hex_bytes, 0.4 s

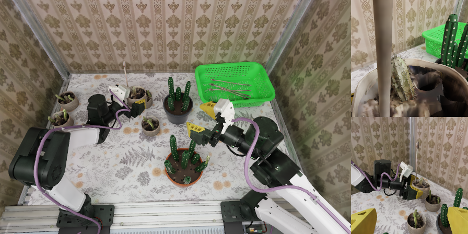R 70 481 308, -81 5 58, 58 0 81, 69. L -158 661 522, 63 15 76, 78 -5 -63, 83. Camera 840, 1 84 54, 100 -2 0

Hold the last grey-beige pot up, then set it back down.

8008008008008008003E1808A217E75AE80380D388
